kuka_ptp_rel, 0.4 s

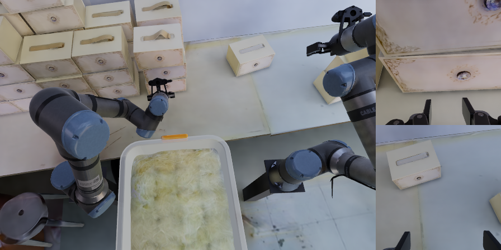R joints -73 -54 -111 -77 83 16, 375 -534 420, 48 1 -88, -2 -100 -2, 88. L joints -129 -112 -127 3 118 -35, 446 113 82, 68 6 -74, 9 -100 0, 41. Camera -209 -22 1076, 42 0 -91, -4 -100 -2

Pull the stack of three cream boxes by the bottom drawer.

L: PTP_REL {A1 -0.38, A2 -0.90, A3 0.59, A4 0.30, A5 0.23, A6 -0.23}
L: GRIP(40.1)
